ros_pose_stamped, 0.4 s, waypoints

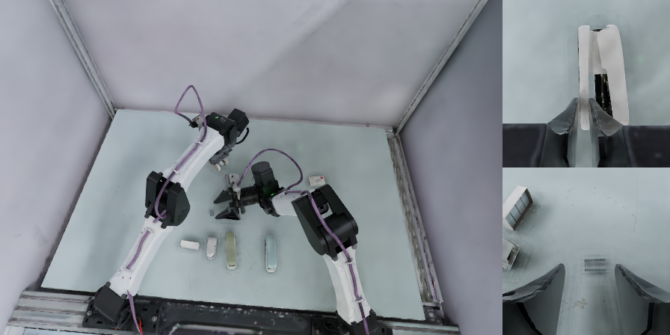R 330 91 39, -23 95 -21, 97 24 1, 50. L 499 127 70, 35 45 -82, 75 -66 -4, 9. Camera -84 -28 938, 54 2 -84, 7 -100 2
right_pose: {position: {x: 0.3296, y: 0.0909, z: 0.0390}, orientation: {x: -0.476, y: -0.614, z: -0.392, w: 0.493}}
right_gripper: {position: 0.0498}
left_pose: {position: {x: 0.4988, y: 0.1270, z: 0.0701}, orientation: {x: -0.873, y: -0.388, z: -0.261, w: 0.140}}
left_gripper: {position: 0.0089}

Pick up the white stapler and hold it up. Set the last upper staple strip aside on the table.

right_pose: {position: {x: 0.3296, y: 0.0910, z: 0.0389}, orientation: {x: -0.477, y: -0.614, z: -0.391, w: 0.493}}
right_gripper: {position: 0.0505}
left_pose: {position: {x: 0.4969, y: 0.1277, z: 0.0617}, orientation: {x: -0.874, y: -0.383, z: -0.255, w: 0.154}}
left_gripper: {position: 0.0000}
